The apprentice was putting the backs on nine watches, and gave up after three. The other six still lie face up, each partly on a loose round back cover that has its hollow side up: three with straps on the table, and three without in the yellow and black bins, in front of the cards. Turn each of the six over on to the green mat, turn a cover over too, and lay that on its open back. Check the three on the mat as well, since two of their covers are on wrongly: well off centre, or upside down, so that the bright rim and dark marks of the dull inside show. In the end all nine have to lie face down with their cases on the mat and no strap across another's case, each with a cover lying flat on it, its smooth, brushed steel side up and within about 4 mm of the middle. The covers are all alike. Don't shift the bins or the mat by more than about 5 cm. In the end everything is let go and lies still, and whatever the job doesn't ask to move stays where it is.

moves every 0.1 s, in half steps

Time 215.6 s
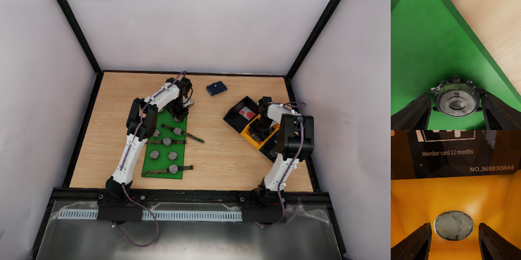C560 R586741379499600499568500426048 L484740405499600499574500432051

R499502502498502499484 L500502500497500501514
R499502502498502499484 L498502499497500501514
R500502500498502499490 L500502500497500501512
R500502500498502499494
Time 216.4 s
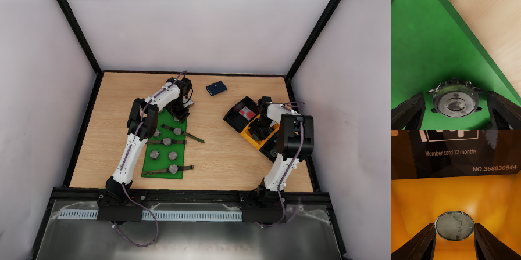C560 R586741379499600500567500426039 L484740405499600498573499432064

R502480501 L499486502
R503468499 L501480503
R502442501 L501462503503500497500
R501418503 L502448501
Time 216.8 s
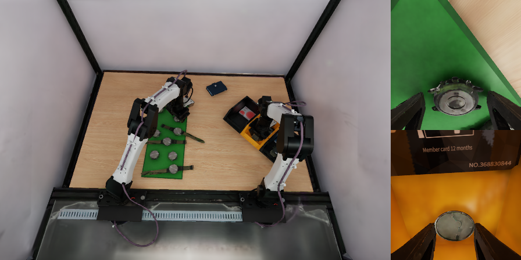C560 R585739379499600497567498426039 L484739405499600497573499432064

R502388505 L503434497508498486500
R500366504 L509416493513494473500
R489358500511502505500 L514404487525490452500
R478360495516504509500 L522386490536486430500
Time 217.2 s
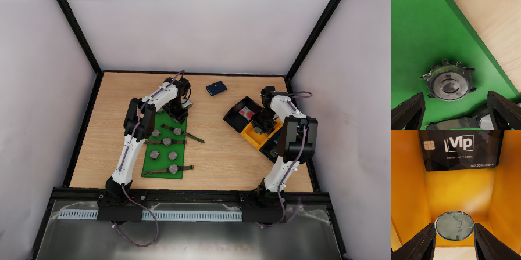C560 R585724382499600500567501426039 L483736400505600496574494433064

R445382492530506526500 L533376499548486412500
R415398497543508542500 L546376515554488401500
R382416507559508562500 L555384519558494398500
R360430513569506574500 L560390517558500398500
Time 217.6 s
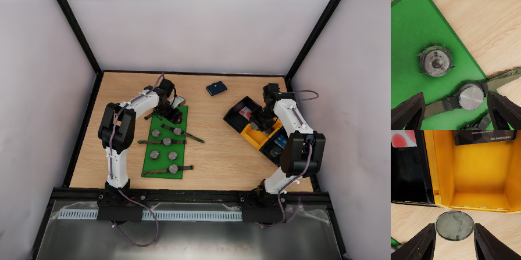C560 R574713379483597518563524426039 L483727395539591513574477437064

R348436527573500585500 L562386513560510399512
R339430543576492593500 L561374510563516401512
R336418555575480596500 L557362509566524404508
R335408557575470596500 L550356504568530409500
